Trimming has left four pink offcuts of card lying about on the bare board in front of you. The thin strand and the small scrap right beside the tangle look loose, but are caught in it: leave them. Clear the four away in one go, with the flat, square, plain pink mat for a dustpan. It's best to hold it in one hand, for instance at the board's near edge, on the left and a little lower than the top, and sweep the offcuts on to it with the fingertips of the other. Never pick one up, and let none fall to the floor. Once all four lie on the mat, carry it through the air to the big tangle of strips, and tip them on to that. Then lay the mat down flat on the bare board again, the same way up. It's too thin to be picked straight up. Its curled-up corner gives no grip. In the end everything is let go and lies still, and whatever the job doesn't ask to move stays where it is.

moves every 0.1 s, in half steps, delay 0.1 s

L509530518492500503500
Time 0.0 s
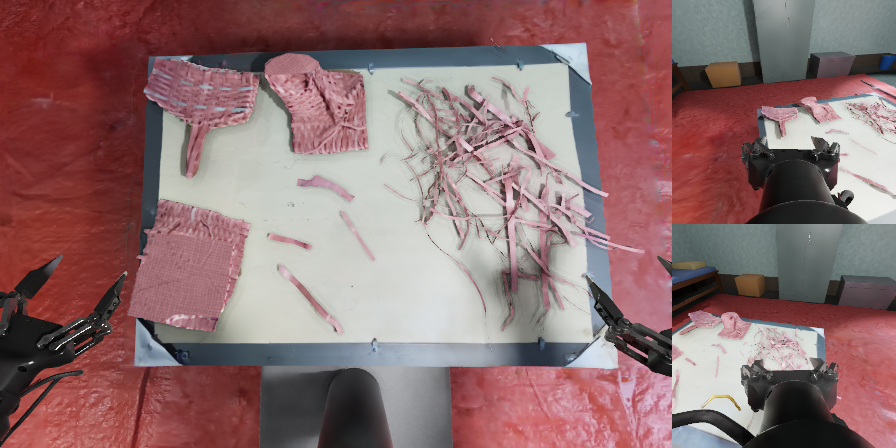C582 R581617253480559578597499525088e585561104 L416616255520556580597499476088e420570107

L515562537484498503500
L529588558476500504492
L533602569472500506492e333502621
L538604576472500506490e284454662
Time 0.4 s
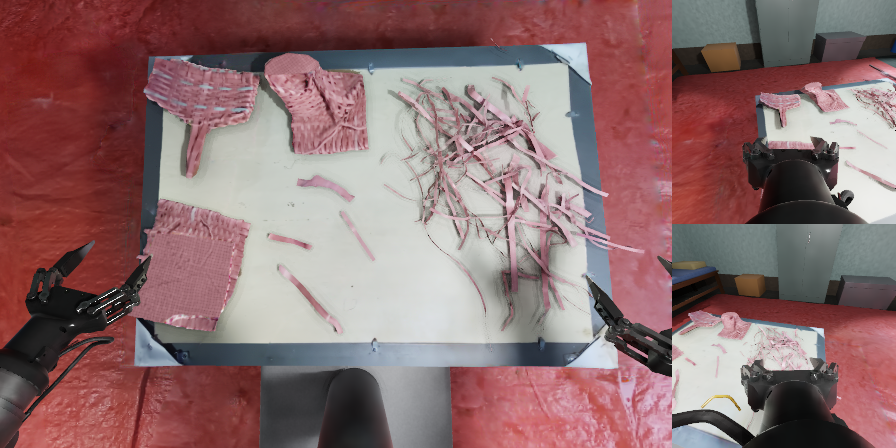C582 R581617253480559578597499525088e585561104 L419629263516567573598499479085e409577120

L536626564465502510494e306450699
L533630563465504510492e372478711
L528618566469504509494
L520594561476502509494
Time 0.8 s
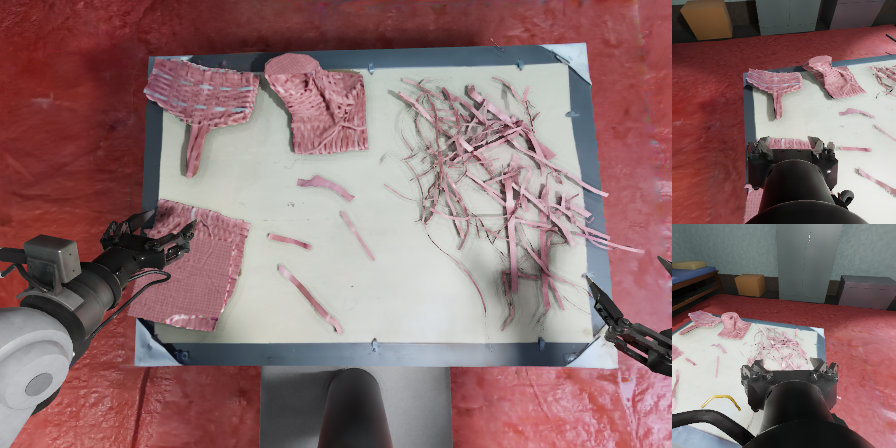C582 R581617253480559578597499525088e585561104 L426653276513582556598498480075e377572155

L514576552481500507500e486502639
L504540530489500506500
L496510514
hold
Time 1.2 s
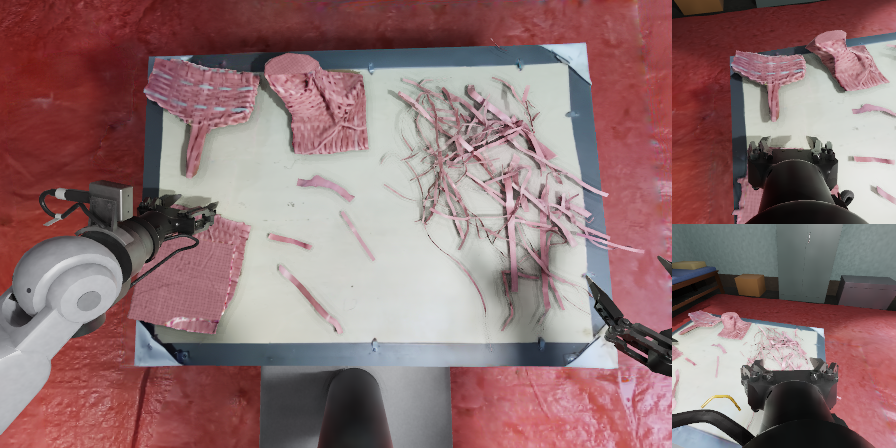C582 R581617253480559578597499525088e585561104 L429665284509588546598500480071e374573178

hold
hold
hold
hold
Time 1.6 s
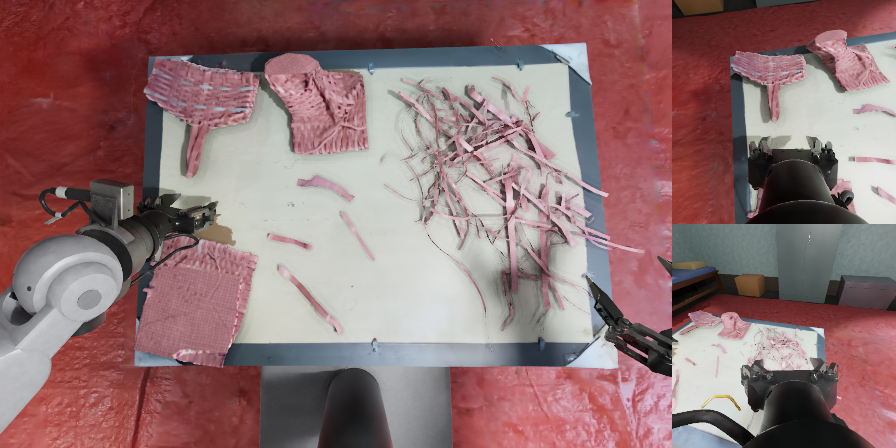C582 R581617253480559578597499525088e585561104 L429665284509588546598500480071e374573178

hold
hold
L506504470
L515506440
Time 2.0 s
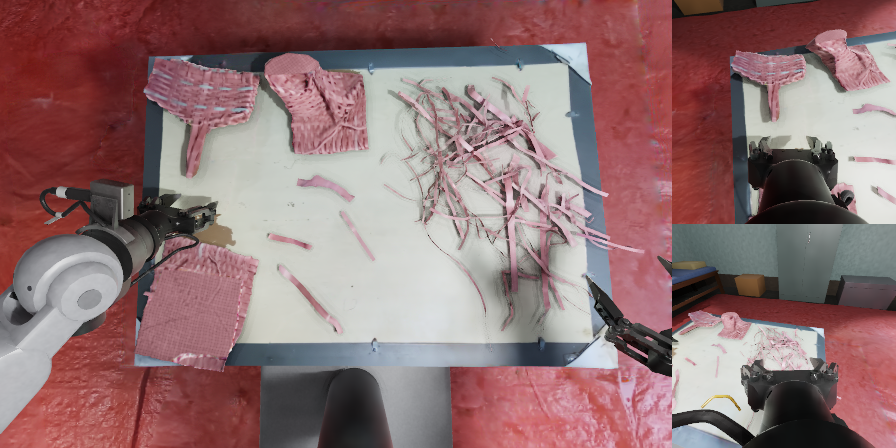C582 R581617253480559578597499525088e585561104 L429665284509588546598500480071e374572178

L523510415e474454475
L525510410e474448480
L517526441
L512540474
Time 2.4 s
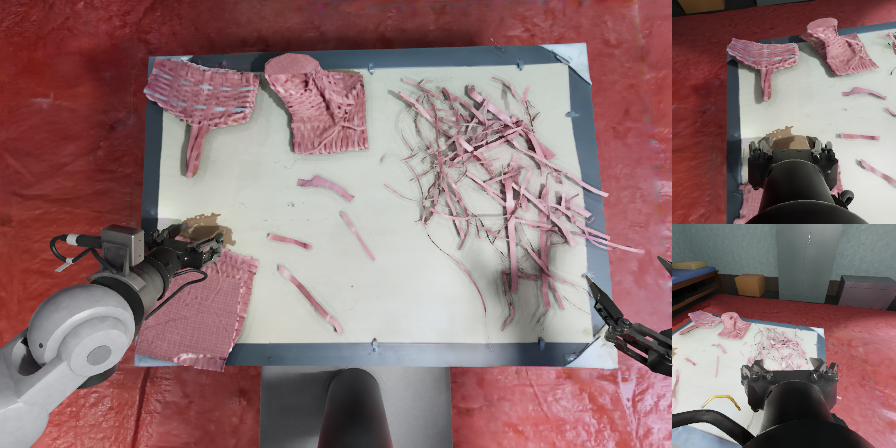C582 R581617253480559578597499525088e585561104 L433667270509588546598500481071e370566174

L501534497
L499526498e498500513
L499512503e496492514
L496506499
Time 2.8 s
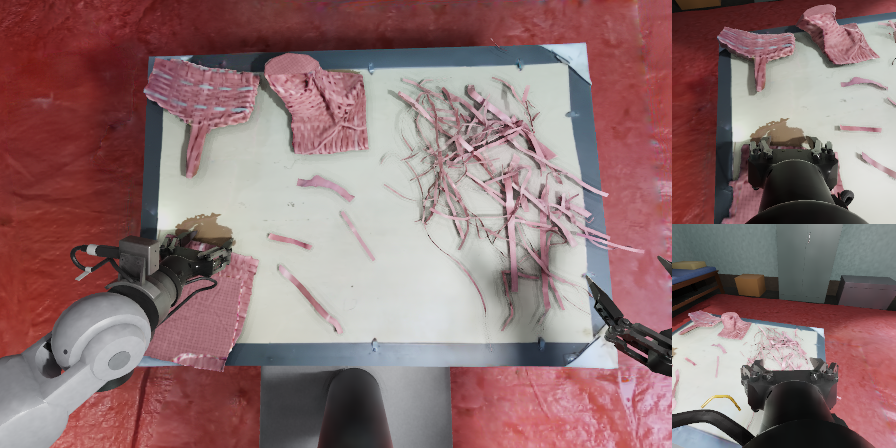C582 R581617253480559578597499525088e585561105 L434673268510588546598500480071e371568174

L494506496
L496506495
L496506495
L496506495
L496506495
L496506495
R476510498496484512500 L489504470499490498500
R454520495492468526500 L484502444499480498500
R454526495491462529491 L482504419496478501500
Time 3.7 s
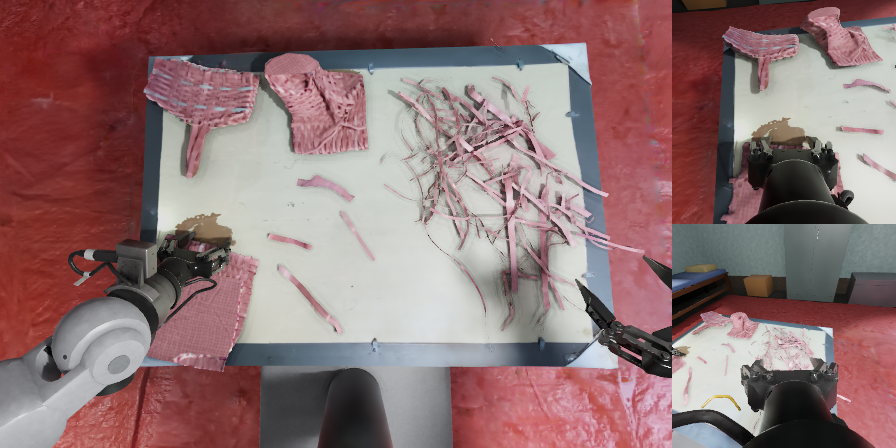C582 R576618252469559575594507533088e590561107 L432673266507587548599499486071e370566173

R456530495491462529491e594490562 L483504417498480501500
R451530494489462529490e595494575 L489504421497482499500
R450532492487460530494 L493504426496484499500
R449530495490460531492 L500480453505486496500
